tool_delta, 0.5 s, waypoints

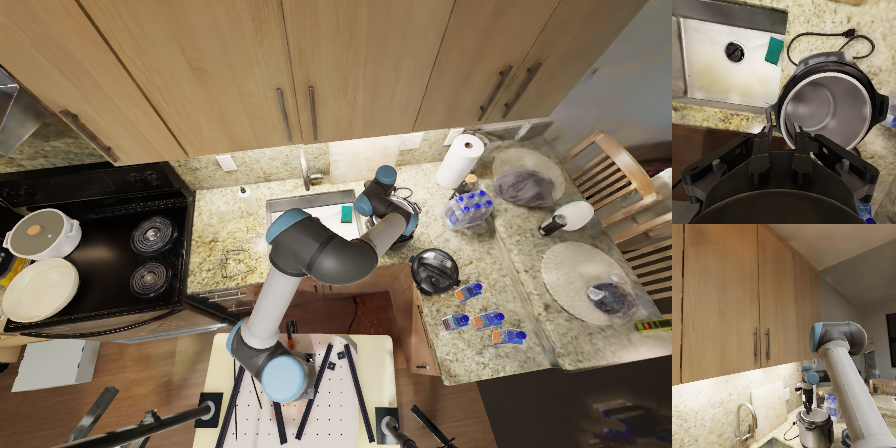R 181 1074 598, 0 100 0, 96 0 28, 32. Camera 1347, 0 89 45, 100 0 0

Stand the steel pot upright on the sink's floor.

R500501563500500500495
